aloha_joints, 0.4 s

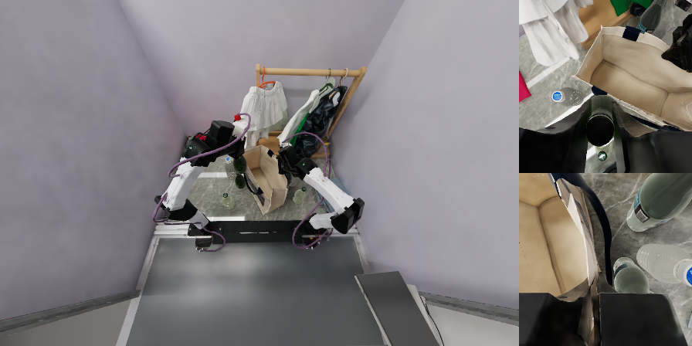R joints 36 77 76 -50 14 21, 286 -127 230, 65 18 -74, 21 -98 -6, 6. L joints -44 91 129 -73 -8 -3, 273 79 416, 69 -45 -57, -57 -82 -3, 26. Camera -171 11 957, 51 -2 -86, -1 -100 2
[-0.761, 1.585, 2.252, -1.282, -0.137, -0.053, 0.31, 0.633, 1.341, 1.329, -0.869, 0.251, 0.359, 0.07]

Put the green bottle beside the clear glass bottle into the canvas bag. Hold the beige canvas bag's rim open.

[-0.838, 1.648, 2.325, -1.125, -0.223, -0.083, 0.00, 0.633, 1.341, 1.329, -0.869, 0.251, 0.358, 0.00]
